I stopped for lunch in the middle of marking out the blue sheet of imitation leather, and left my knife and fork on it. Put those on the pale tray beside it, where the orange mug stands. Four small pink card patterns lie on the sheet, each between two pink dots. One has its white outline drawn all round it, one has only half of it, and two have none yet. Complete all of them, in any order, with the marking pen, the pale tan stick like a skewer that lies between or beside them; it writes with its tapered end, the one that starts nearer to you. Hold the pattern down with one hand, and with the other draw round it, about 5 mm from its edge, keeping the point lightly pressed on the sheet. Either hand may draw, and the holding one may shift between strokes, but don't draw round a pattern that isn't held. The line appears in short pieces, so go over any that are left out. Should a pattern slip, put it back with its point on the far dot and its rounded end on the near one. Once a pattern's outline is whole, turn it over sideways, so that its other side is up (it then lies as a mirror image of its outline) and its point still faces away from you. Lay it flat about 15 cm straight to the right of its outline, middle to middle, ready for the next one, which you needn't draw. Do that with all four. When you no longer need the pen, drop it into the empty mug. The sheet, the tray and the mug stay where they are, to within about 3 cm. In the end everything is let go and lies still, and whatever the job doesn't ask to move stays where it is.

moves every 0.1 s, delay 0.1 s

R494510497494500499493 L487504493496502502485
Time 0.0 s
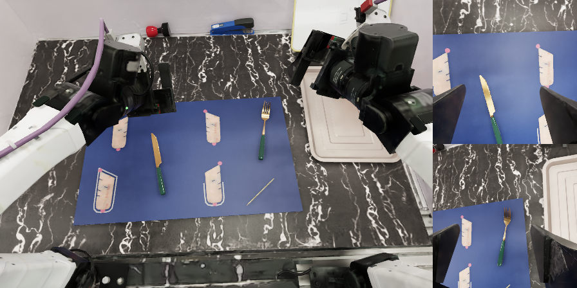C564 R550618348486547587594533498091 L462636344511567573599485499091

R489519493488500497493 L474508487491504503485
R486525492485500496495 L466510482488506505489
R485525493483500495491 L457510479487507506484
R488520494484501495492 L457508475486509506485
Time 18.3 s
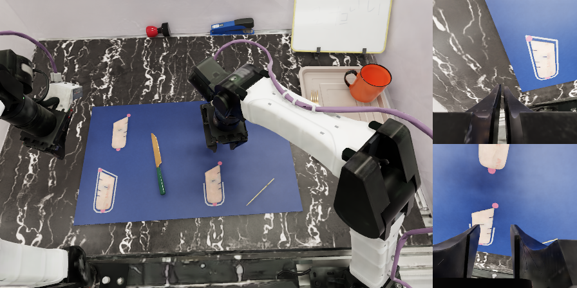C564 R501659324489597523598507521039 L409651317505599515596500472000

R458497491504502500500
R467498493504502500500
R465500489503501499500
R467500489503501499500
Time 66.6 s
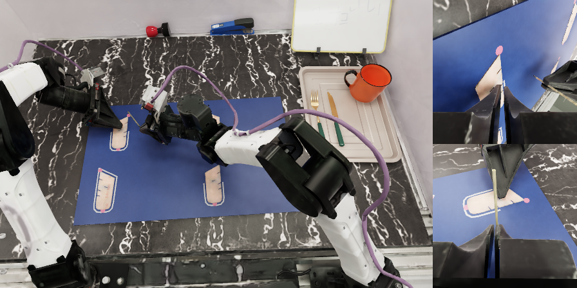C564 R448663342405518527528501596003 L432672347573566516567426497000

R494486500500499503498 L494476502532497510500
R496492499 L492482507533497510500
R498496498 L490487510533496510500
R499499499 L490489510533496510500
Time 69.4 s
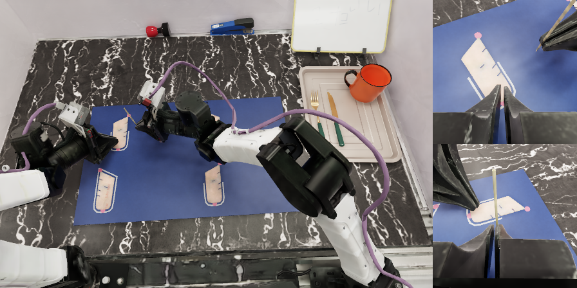C564 R446660342405515527527502596003 L430668336554537575584476451000

hold
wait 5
R487501502 L499508501
R475503503 L498515503499501500500
R463506505500501499498 L498520502
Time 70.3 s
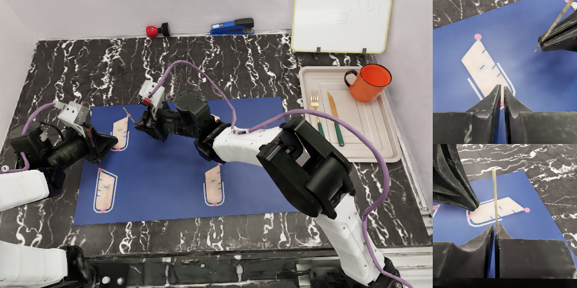C564 R443656343404512526526500596003 L430668337554536576584477451000

R460521503497501497498 L499524500
R463536503495502494498 L500521499498501500500
R465541505494503492498 L501520496498501501500
R468538508494504493498 L502524491493500501500
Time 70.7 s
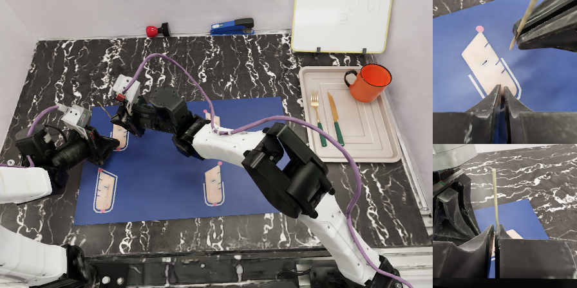C564 R427655344404510525525499597003 L430673337555537575583475451000

R468532510495504494498 L501530485489498501500
R477534507495503494498 L501535480485497500500
R486539504495503494498 L501541476482496500500
R497546502494502494498 L501540476482496500500
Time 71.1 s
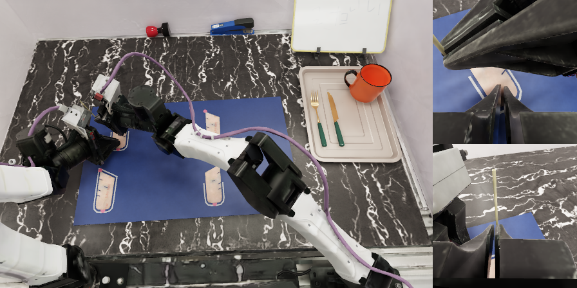C564 R419657345404510526526498597003 L430673337556537575583475451000

R502546502495502495498 L501540476482496500500
R505549501494502494498 L502540476482497500500
R506550500494502493498 L502540476482497500500
R513545513494503493498 L502540476482497500500
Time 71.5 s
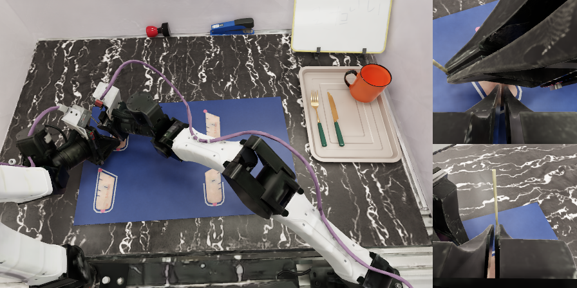C564 R419665345405515526526500597003 L430673337556537575583475450000

R520543526494505492498 L502539476482497500500
R519537526495505493498 L502540476482497500500
R517530526496504494498 L502540476482497500500
R515530524496503495498 L502539476482497500500
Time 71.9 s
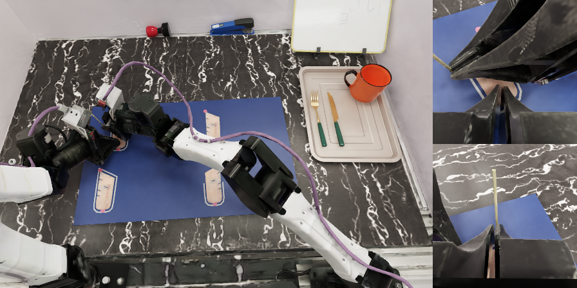C564 R421668349405517528528501596003 L430673337556537575583475450000

R511530519497501495498 L502539476482497500500
R508530514497500495498 L502540476482497500500
R507530510497500495498 L502540476482497500500
R507530509497500495498 L502540476482497500500
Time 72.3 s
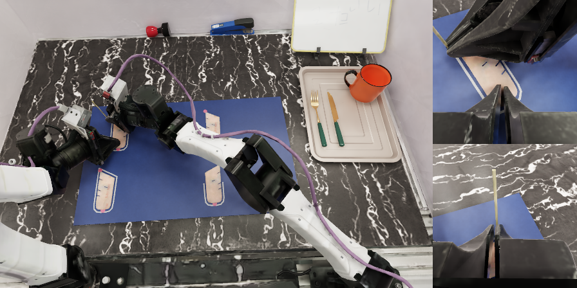C564 R421668354406517529530501595003 L430673337556537575583475450000

R513528509497500494498 L502539476482497500500
R519527510497500494498 L502540476482497500500
R522527510496500494498 L502540476482497500500
R525528509496500493498 L502539476482497500500
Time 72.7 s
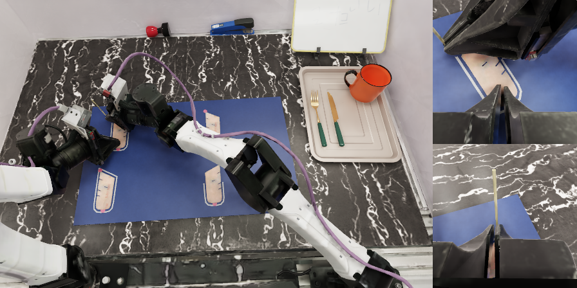C564 R421668354405516527528501596003 L430673337556537575583475450000

R526528510496501493498 L502540476482497500500
R527527511496502492498 L502540476482497500500
R527527512496502493498 L502540476482497500500
R528527512496502493498 L502540476482497500500
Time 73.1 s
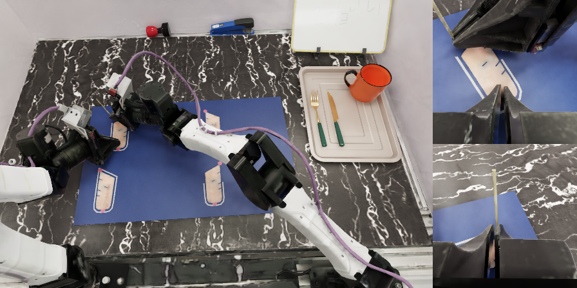C564 R424668356405516527527500596003 L430673337556537575583475450000

R528526513495502493498 L502539476482497500500
R528526514495503493498 L502540476482497500500
R528526514495503493498 L502540476482497500500
R528526513496503493498 L502540476482497500500
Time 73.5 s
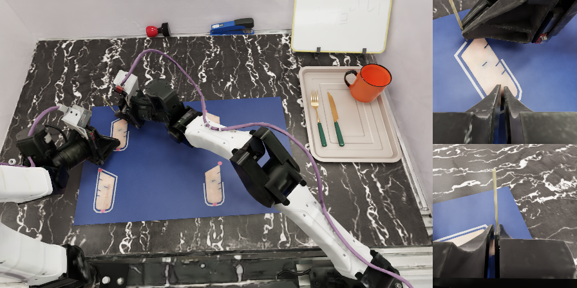C564 R428668358405516527527501596003 L430673337556537575583475450000

R528526512496502493498 L502540476482497500500
R528525513496502493498 L502539476482497500500
R526527504494500493498 L502540476482497500500
R523529495493499493498 L502540476482497500500
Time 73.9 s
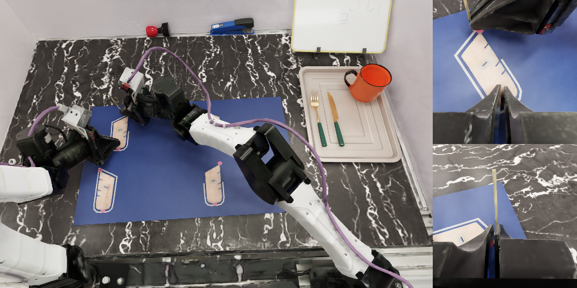C564 R432668360405516527527500596003 L430673337556537575583475450000

R513528480492498493498 L502540476482497500500
R502528467493497493498 L502539476482497500500
R501528466493497493498 L502539476482497500500
R502527468492498494498 L502540476482497500500
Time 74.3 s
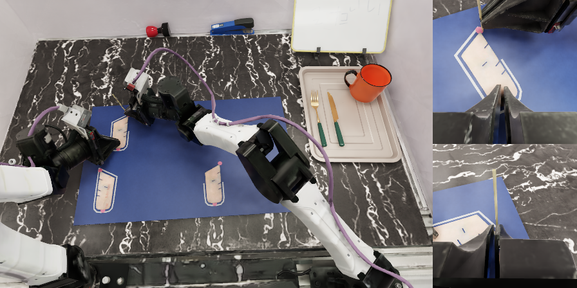C564 R433668356405516526527501596003 L430673337556537575583475450000

R503527469492498494498 L502540476482497500500
R505527472492499494498 L502540476482497500500
R506527472492499494498 L502540476482497500500
R506527470491499494498 L502539476482497500500
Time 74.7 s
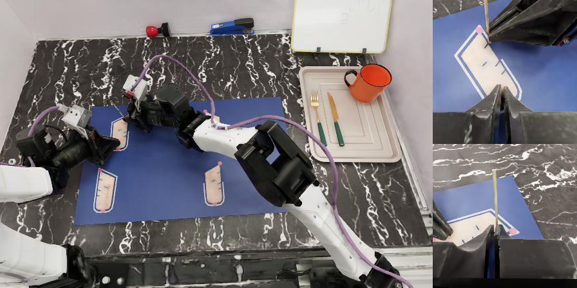C564 R434668352405516526526500596003 L430673337556537575583475450000

R505527470491499494498 L502539476482497500500
R506527472491499494498 L502540476482497500500
R507527474491500494498 L502540476482497500500
R508527473491499493498 L502540476482497500500
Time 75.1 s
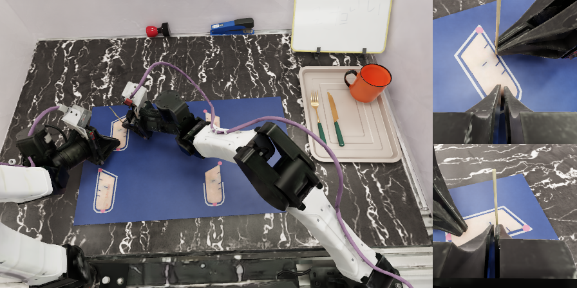C564 R434668347405516526526500597003 L430673337556537575583475450000

R507517483494501496498 L502540476482497500500
R506508492496502498498 L502539476482497500500
R504493498498503499498 L502539476482497500500
R503479500499502501498 L502540476482497500500
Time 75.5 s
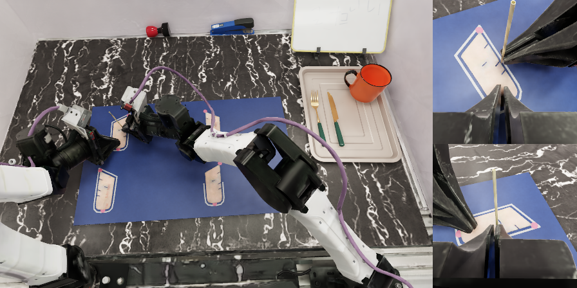C564 R434668345405516526526500597003 L430673337556537575583475450000

R502469501 L502540476482497500500
R511469498 L502540476482497500500
R518474496 L502540476482497500500
R523482494 L502539476482497500500
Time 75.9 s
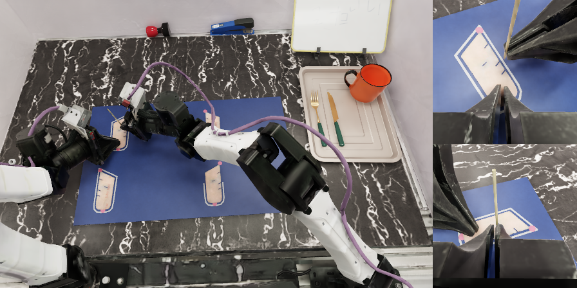C564 R435662344405516526526500596003 L430673337556537575583475450000

R524491495 L502540476482497500500
R518495497 L502540476482497500500
R517495499500501502498 L502539476482497500500
R515491500501500503498 L502539476482497500500
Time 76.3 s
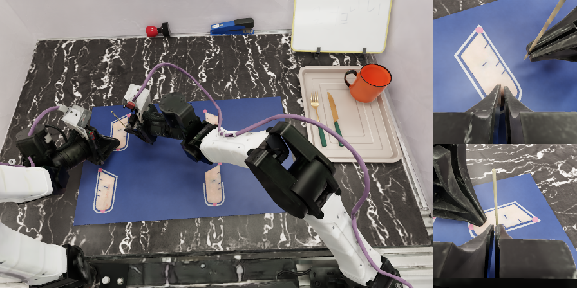C564 R439663341405518526527501596003 L430673337556537575583475450000

R516489499501500503498 L502540476482497500500
R515486499501500504498 L502540476482497500500
R515485498501500504498 L502540476482497500500
R514486498501500504498 L502540476482497500500
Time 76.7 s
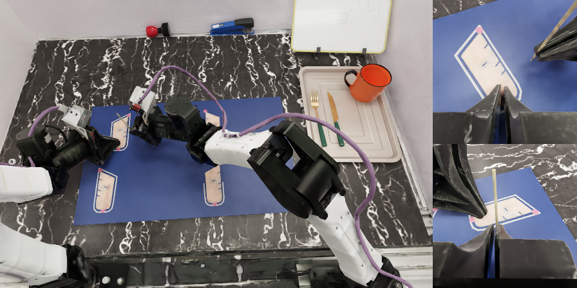C564 R442663340405517526527501596003 L430673337556537575583475450000

R512488499501500503498 L502539476482497500500
R510489500 L502540476482497500500
R508490501 L502540476482497500500
R508491502 L502540476482497500500
